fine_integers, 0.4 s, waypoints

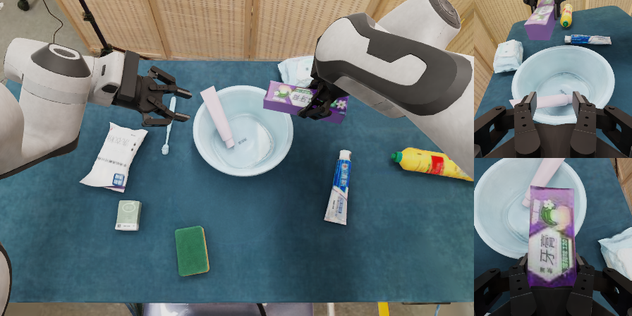R 609 -183 185, 8 40 -91, 98 -22 -1, 50. L 593 101 184, 6 -83 -56, -99 2 -14, 46. Camera 215 -31 826, 37 1 -93, 2 -100 0
60924,-18254,18549,-22130,-17675,-4705,4967,59329,10104,18437,15844,-17415,9851,4577

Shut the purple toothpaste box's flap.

63841,-33157,14153,-24840,-14460,-5479,2014,57501,7708,19459,15471,-24658,7741,4586
